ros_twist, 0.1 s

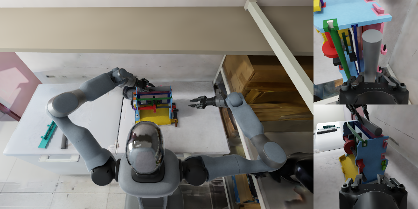R 479 -268 228, 30 78 -55, 94 -35 1, 39. L 562 -11 290, 26 -69 -67, 95 5 31, 29. Camera -174 -43 1177, 56 1 -83, 1 -100 -1

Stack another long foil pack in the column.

right_twist: {linear: {x: 0.000, y: 0.000, z: 0.000}, angular: {x: 0.00, y: 0.00, z: 0.00}}
right_gripper: {position: 0.039}
left_twist: {linear: {x: -0.003, y: -0.001, z: 0.004}, angular: {x: 0.00, y: 0.00, z: 0.00}}
left_gripper: {position: 0.022}
